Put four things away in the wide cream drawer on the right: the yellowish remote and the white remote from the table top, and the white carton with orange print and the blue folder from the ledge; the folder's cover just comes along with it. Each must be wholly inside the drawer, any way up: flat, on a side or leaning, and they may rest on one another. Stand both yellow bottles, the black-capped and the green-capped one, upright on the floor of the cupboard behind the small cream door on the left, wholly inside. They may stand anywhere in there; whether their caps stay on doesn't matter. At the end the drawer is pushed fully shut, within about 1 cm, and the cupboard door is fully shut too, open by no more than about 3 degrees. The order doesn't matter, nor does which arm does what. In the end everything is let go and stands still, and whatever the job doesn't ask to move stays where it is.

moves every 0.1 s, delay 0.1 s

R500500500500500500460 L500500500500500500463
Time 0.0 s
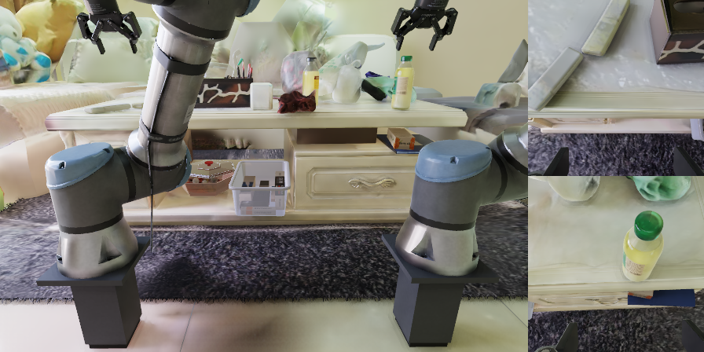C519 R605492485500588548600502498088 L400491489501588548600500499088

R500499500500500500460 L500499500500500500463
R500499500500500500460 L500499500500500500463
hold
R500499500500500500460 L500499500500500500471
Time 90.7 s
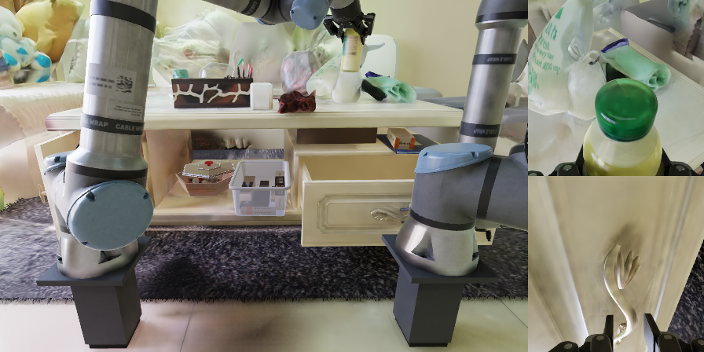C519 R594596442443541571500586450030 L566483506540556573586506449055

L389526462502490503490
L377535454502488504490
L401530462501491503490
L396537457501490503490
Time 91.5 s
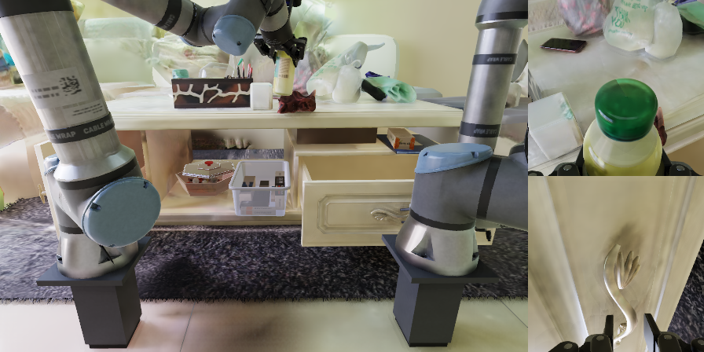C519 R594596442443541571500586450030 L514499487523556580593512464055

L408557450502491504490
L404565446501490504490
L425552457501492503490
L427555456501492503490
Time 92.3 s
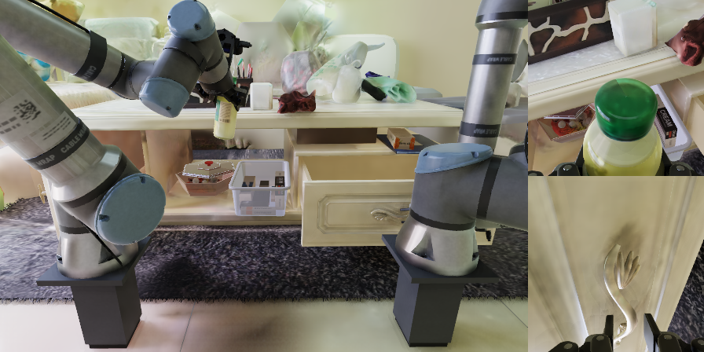C519 R594596442443541571500586450030 L475526464508555583596518478055

L455545469501495502490
L467533478501496501490
L479521486
L487512492
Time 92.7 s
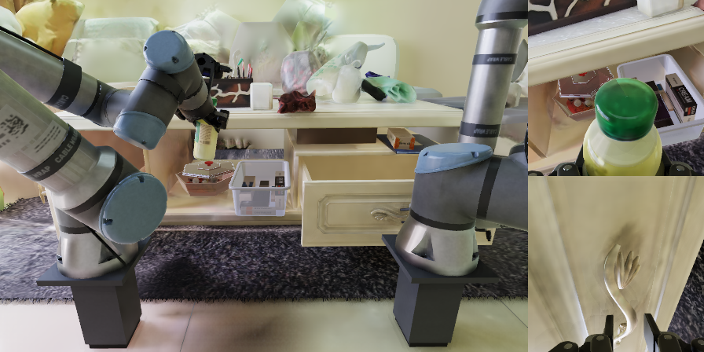C519 R594596442443541571500586450030 L463537456504555583596520483055

L493506496
L496503498
L498501499
hold
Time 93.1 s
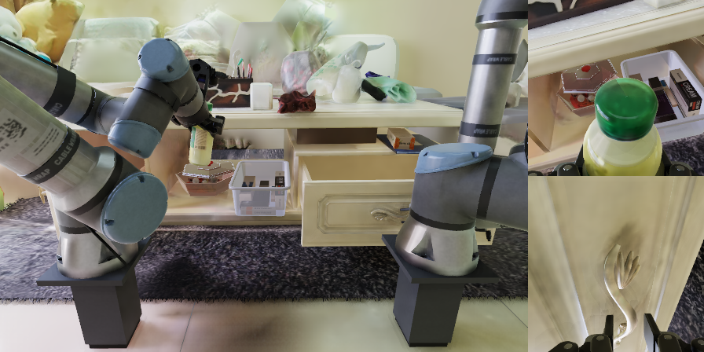C519 R594596442443541571500586450030 L461539455503555584597520484055

hold
L499501501
L499503506499499501490
L498508513498499501490
L497514522496498502490
L494520531494497502490
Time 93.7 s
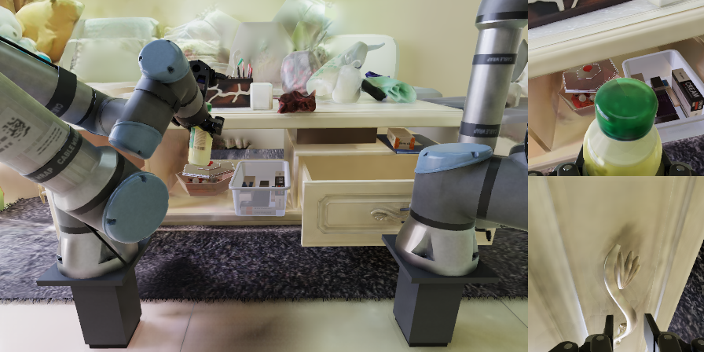C519 R594596442443541571500586450030 L461540456502555584597520484055

L489526540493496502490
L484531548492495502490
L477536555491494502490
L469541561491493501490
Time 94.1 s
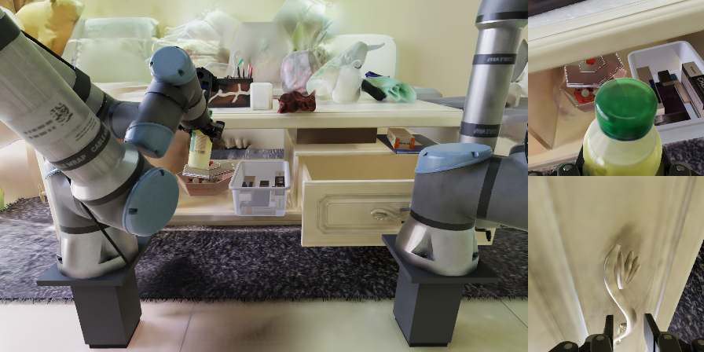C519 R594596442443541571500586450030 L458546465498559581597521486055

L459545565491493500490
L449548567491492499490
L439550566491492498490
L429551564492492497490
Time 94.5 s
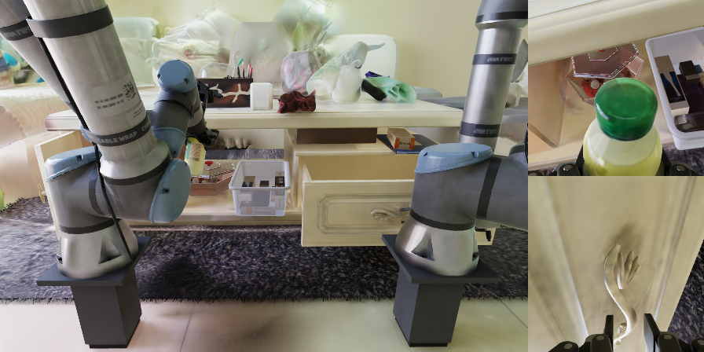C519 R594596442443541571500586450030 L449556480493565576597521491055

L420551559494492496490
L413550553496492495490
L407548545497492495490
L403545536499492495490
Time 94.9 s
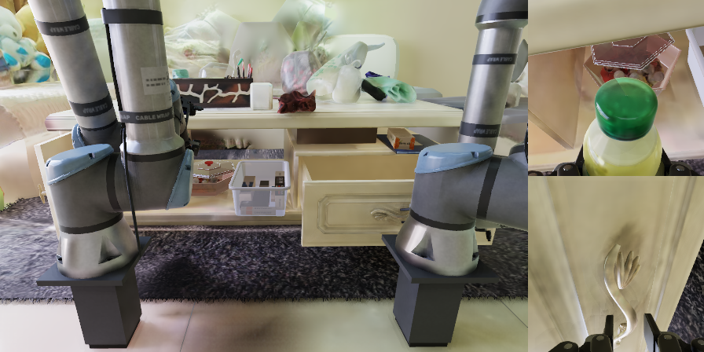C519 R594596442443541571500586450030 L431568495490570571598518496055

L401542526501491495490
L402539518503491495490
L405535509504491496490
L410531502505492496490
